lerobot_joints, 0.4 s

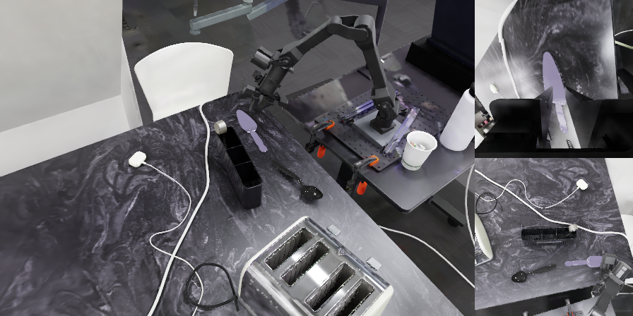R joints -53 119 72 -18 -20 65, 322 -322 44, 50 -9 -86, -79 37 -50, 19. Camera 974 548 981, -37 -56 -74, -84 55 1
{"j1.pos": -52.6, "j2.pos": 119.4, "j3.pos": 71.6, "j4.pos": -18.3, "j5.pos": -20.2, "j6.pos": 64.8, "grip.pos": 22}

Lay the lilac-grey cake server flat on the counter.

{"j1.pos": -56.4, "j2.pos": 103.6, "j3.pos": 69.2, "j4.pos": -32.8, "j5.pos": -21.8, "j6.pos": 61.1, "grip.pos": 88}
